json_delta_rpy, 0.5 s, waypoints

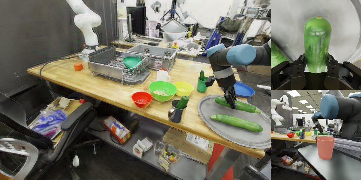R 409 -163 49, -51 -24 -83, 42 -91 1, 39. Camera 181 519 454, 74 -39 -54, -46 -89 2

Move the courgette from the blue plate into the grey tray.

{"arm": {"position": {"x": -1.8, "y": 0.9, "z": -18.0}, "rotation": {"roll": 0.2, "pitch": 0.2, "yaw": 0.0}, "grip": 0.73}}
